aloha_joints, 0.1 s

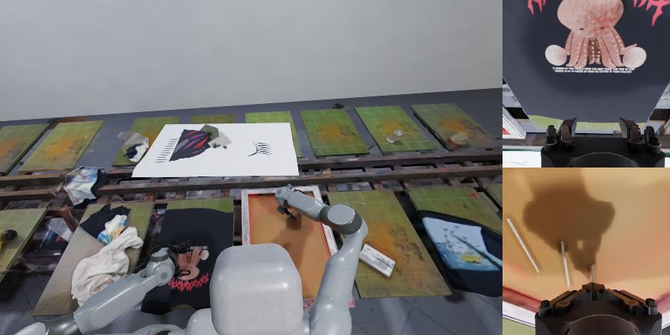R joints 39 59 -101 70 -7 -11 -64, 669 -344 11, 31 -43 -85, 81 59 0, 3. L joints 109 5 -67 -138 64 -20 53, 449 283 149, 71 -2 -71, 2 100 0, 63. Camera -114 -34 1176, 70 -3 -71, -7 -100 -3
[1.902, 0.088, -1.176, -2.404, 1.118, -0.343, 0.919, 0.71, 0.688, 1.027, -1.771, 1.213, -0.121, -0.199, -1.117, 0.03]

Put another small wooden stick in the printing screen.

[1.902, 0.088, -1.176, -2.404, 1.118, -0.343, 0.919, 0.71, 0.688, 1.027, -1.771, 1.213, -0.121, -0.199, -1.117, 0.01]
